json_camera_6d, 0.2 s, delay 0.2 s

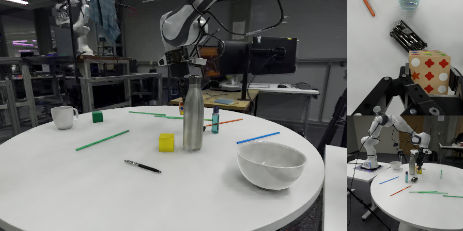R 51 -47 834, 20 95 25, -1 25 -97, 54. Camera 285, 0 -97 -24
{"arm": {"position": [0.051, -0.047, 0.834], "rotation": [0.979, -0.194, -0.059, -0.009, 0.253, -0.967], "gripper": 0.054}}

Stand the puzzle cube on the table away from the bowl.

{"arm": {"position": [0.006, -0.005, 0.843], "rotation": [0.977, -0.186, -0.104, -0.058, 0.236, -0.970], "gripper": 0.014}}
